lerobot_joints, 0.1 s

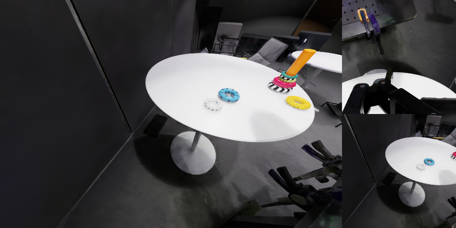R joints 5 -30 4 -149 21 109 18, 323 126 289, -20 28 -94, 34 92 20, 88. Camera 351 492 328, 62 -30 -73, -43 -90 1
{"j1.pos": 4.8, "j2.pos": -30.0, "j3.pos": 3.8, "j4.pos": -148.9, "j5.pos": 21.5, "j6.pos": 109.4, "j7.pos": 17.5, "grip.pos": 100}

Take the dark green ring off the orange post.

{"j1.pos": -2.3, "j2.pos": -25.3, "j3.pos": -5.8, "j4.pos": -146.6, "j5.pos": 19.9, "j6.pos": 105.5, "j7.pos": 13.3, "grip.pos": 89}
